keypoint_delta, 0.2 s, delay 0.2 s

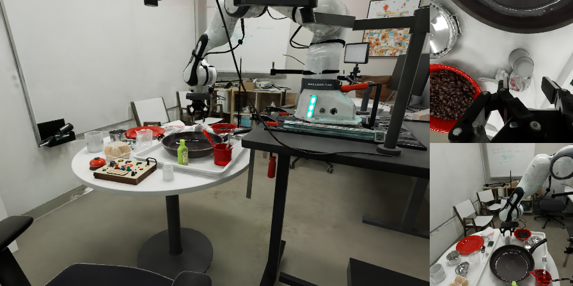R -96 325 1339, -2 100 1, -100 -2 5, 54. Camera 430, 0 33 95, 100 0 0

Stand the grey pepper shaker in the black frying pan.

R485503500502499495511503502
